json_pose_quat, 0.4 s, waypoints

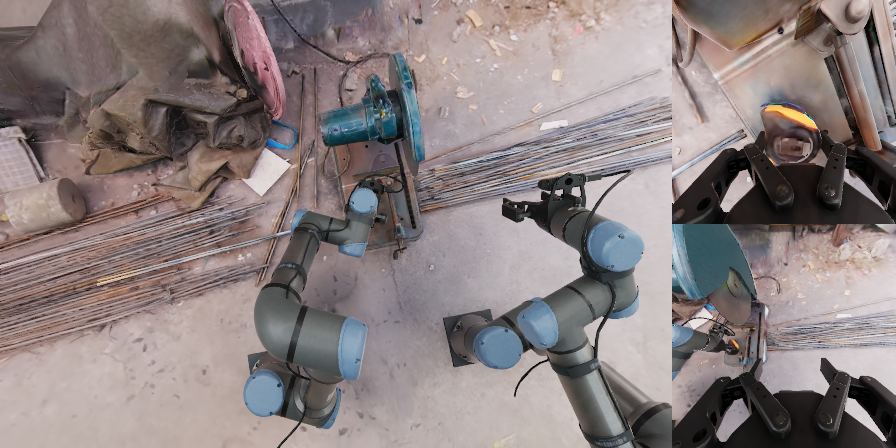R 374 -396 550, 49 -2 -87, -1 -100 1, 88. L 466 -65 105, 1 -10 -99, -44 -89 9, 80. Camera 252 84 1467, 15 -3 -99, -18 -98 0
{"right": {"position": [0.374, -0.396, 0.550], "rotation": [0.008, 0.968, -0.004, 0.251], "gripper": 0.088}, "left": {"position": [0.466, -0.065, 0.105], "rotation": [0.050, 0.972, -0.227, 0.015], "gripper": 0.080}}

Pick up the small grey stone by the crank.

{"left": {"position": [0.465, -0.064, 0.116], "gripper": 0.088}}
